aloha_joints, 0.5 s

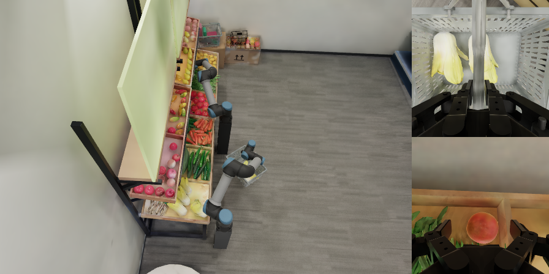R joints -247 -26 47 -138 -51 -58, 625 -1344 407, 72 -9 -69, -3 -99 10, 85. L joints 61 -41 78 -127 -90 203, -238 -105 276, 0 0 -100, 61 -79 0, 17. Camera 146 1296 2679, 2 -56 -83, -100 -5 1
[1.068, -0.721, 1.364, -2.211, -1.570, 3.550, 0.20, -4.315, -0.461, 0.813, -2.413, -0.892, -1.010, 1.00]

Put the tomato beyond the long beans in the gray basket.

[1.068, -0.721, 1.364, -2.211, -1.570, 3.550, 0.00, -4.304, -0.441, 0.781, -2.397, -0.898, -1.014, 1.00]
